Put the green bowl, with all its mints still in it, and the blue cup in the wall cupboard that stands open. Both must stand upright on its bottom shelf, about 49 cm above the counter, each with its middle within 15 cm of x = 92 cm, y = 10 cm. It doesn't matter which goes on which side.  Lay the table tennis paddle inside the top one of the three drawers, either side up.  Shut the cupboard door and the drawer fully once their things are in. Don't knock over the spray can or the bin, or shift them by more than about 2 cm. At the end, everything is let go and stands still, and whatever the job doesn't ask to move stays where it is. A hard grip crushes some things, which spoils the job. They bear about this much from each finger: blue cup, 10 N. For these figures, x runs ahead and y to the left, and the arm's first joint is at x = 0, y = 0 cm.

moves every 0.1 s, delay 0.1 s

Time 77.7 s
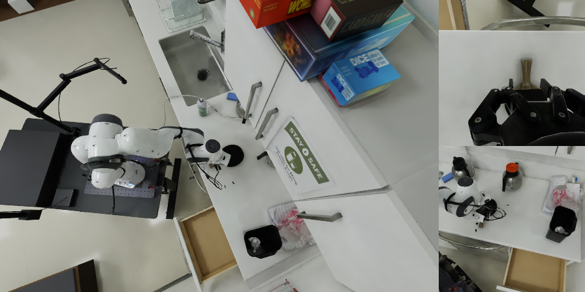C572 R487801318500600500459500591061e391667306

R514509516502493495500
R514508514502494495500
R514508513502494495500
R513507513502494495500
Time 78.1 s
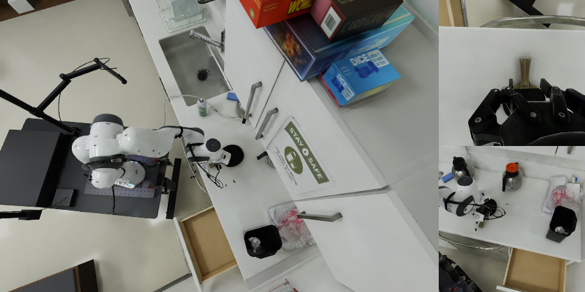C572 R487801319500600500458500591061e392667307

R513507513502495495500
R511507512502496495500
R509505509501497496500
R506502505
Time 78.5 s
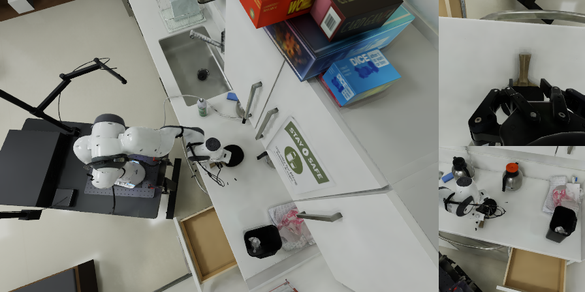C572 R489803322503600501454501589061e393668307

R503499502
R502497499
R500497498
R499498498
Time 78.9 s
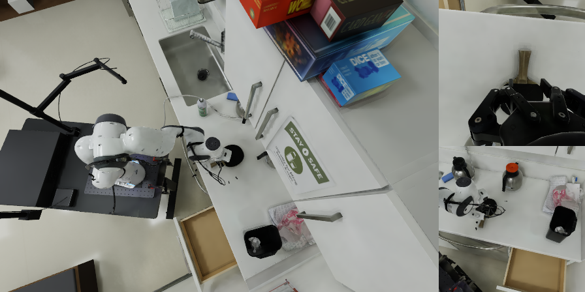C572 R491803323505600501453501588061e394669307

R498499498
R498499498
R498499499
R498499500
